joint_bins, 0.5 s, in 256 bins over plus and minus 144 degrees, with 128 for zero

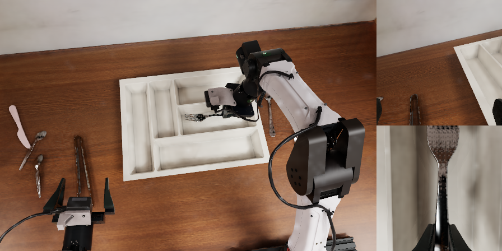R joints 6 131 108 -70 -20 -85, 422 -144 65, -9 34 -94, 100 2 -9, 13. L joints 0 1 0 -6 3 13, 244 240 167, 99 -5 -14, -8 -98 -21, 94. Camera 162 9 756, 32 -5 -95, -11 -99 1

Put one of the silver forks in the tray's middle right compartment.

128 129 125 132 128 128 0 128 128 128 128 128 128 255
